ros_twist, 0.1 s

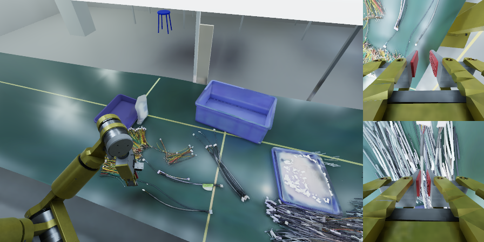R 212 -885 91, 1 0 -100, -88 48 -1, 10. L 382 198 229, 0 0 -100, -99 -10 0, 24. Base. Camera 61 -1 928, 69 0 -73, 0 -100 -1

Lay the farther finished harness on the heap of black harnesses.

right_twist: {linear: {x: -0.008, y: -0.010, z: -0.056}, angular: {x: -0.02, y: 0.02, z: 0.00}}
right_gripper: {position: 0.000}
left_twist: {linear: {x: 0.000, y: 0.000, z: 0.000}, angular: {x: 0.00, y: 0.00, z: 0.00}}
left_gripper: {position: 0.025}
cmd_vel: {linear: {x: 0.000, y: 0.000}, angular: {z: 0.00}}
